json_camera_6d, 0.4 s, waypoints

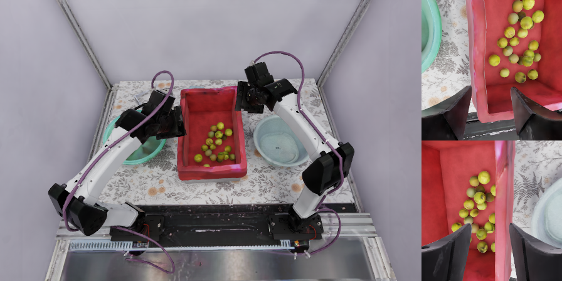R 124 -124 881, -20 -12 97, 97 10 21, 51. L -122 -30 828, 20 -11 97, 97 -14 -21, 51. Camera 956, -1 -50 -86
{"right": {"position": [0.124, -0.124, 0.881], "rotation": [0.125, -0.988, -0.091, 0.972, 0.104, 0.209], "gripper": 0.051}, "left": {"position": [-0.122, -0.030, 0.828], "rotation": [-0.159, -0.984, -0.077, 0.967, -0.140, -0.214], "gripper": 0.051}}

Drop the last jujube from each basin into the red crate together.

{"right": {"position": [0.122, -0.123, 0.884], "rotation": [0.123, -0.989, -0.077, 0.972, 0.104, 0.212], "gripper": 0.052}, "left": {"position": [-0.122, -0.030, 0.829], "rotation": [-0.159, -0.984, -0.076, 0.968, -0.141, -0.207], "gripper": 0.052}}
